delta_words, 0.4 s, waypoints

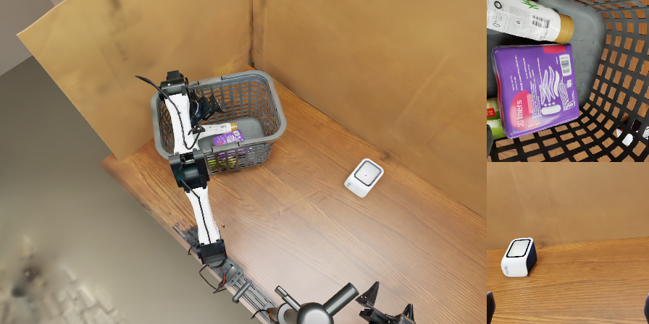R 394 950 54, 54 2 84, 83 16 -54, 101. L -130 928 637, 51 84 20, 75 -55 37, 101. Camera 1150, -2 89 45, 100 2 0

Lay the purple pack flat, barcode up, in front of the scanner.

R right 0 L right 5 down 131 near 42 tipaway 4 cw 18 tipright 13
